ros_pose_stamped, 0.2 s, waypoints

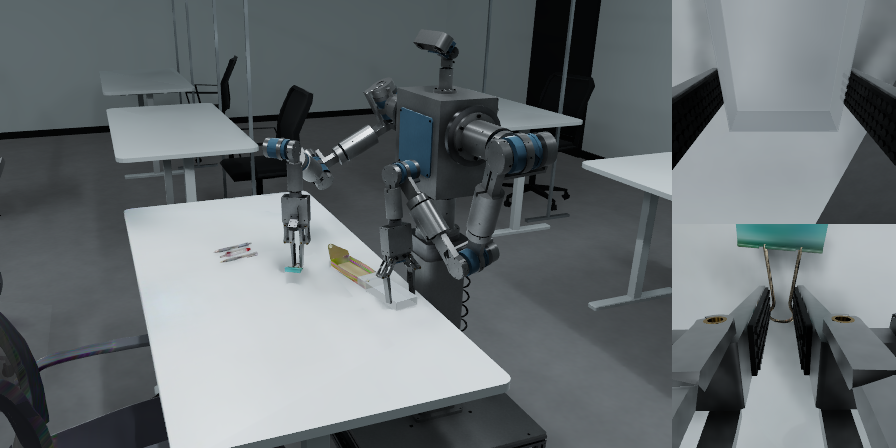R 412 -136 49, -1 1 -100, 85 -53 -1, 15. L 194 152 20, -4 16 -99, -98 -19 1, 74. Camera 951 1673 861, -32 -88 -34, -94 35 0
right_pose: {position: {x: 0.4124, y: -0.1356, z: 0.0487}, orientation: {x: -0.874, y: -0.486, z: 0.000, w: 0.008}}
right_gripper: {position: 0.0152}
left_pose: {position: {x: 0.1940, y: 0.1519, z: 0.0199}, orientation: {x: -0.769, y: 0.634, z: 0.066, w: 0.051}}
left_gripper: {position: 0.0736}

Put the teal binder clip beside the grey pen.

right_pose: {position: {x: 0.4870, y: -0.1960, z: 0.0396}, orientation: {x: -0.953, y: -0.302, z: 0.000, w: 0.005}}
right_gripper: {position: 0.0112}
left_pose: {position: {x: 0.1935, y: 0.1514, z: 0.0200}, orientation: {x: -0.768, y: 0.636, z: 0.066, w: 0.050}}
left_gripper: {position: 0.0640}
